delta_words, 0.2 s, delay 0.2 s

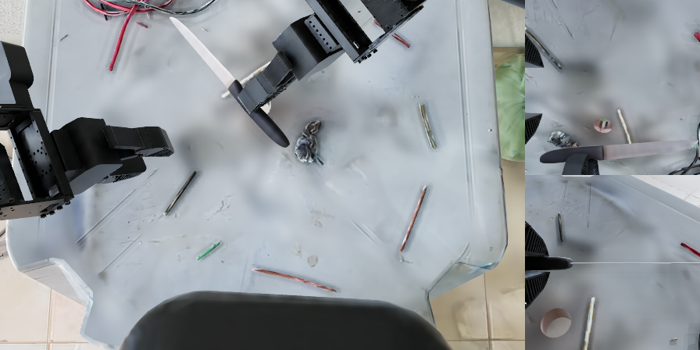R 7 762 258, -57 77 -30, 56 63 54, 14. L -118 731 176, 51 83 24, 76 -56 33, 41. Camera 851, 2 98 20, 100 -2 0

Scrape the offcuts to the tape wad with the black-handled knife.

R right 6 down 3 away 13 tipaway 5 ccw 7 tipright 2 close 14 L left 53 down 4 away 1 tipnear 2 cw 2 tipleft 6 open 1
